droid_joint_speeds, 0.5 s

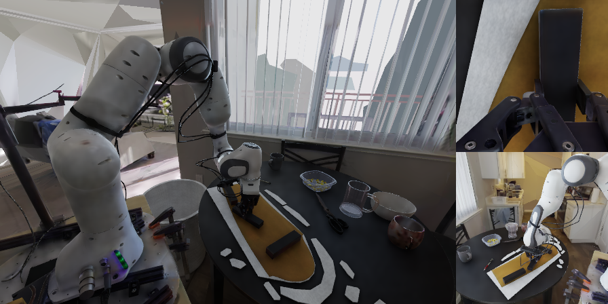R joints 11 40 -8 -128 24 167 64, 508 -4 28, -1 0 -100, 99 16 -1, 38. Camera 57 -507 627, 52 76 -39, 83 -56 0

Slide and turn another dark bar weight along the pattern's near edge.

[0.12, -0.03, -0.05, -0.10, 0.24, 0.04, 0.43, 1.00]
